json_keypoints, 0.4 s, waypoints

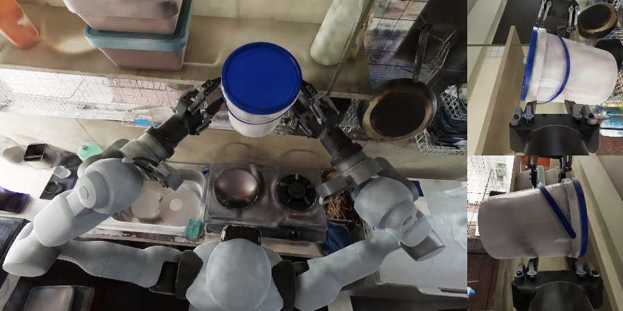R 345 -91 908, 79 57 21, -21 -6 98, 56. L 325 70 906, 82 -57 4, 2 -5 -100, 56. Camera -81 17 1282, 53 3 -85, 8 -100 2
{"right": {"points": [249.7, -160.1, 883.3, 352.7, -88.9, 871.2, 336.9, -93.6, 944.8]}, "left": {"points": [227.0, 138.2, 900.5, 326.2, 67.9, 867.7, 324.7, 71.6, 943.9]}}

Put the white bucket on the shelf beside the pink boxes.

{"right": {"points": [313.4, -152.3, 922.2, 425.7, -96.6, 911.7, 408.7, -99.7, 985.4]}, "left": {"points": [318.5, 117.6, 944.7, 416.2, 45.5, 911.3, 414.1, 47.8, 987.5]}}
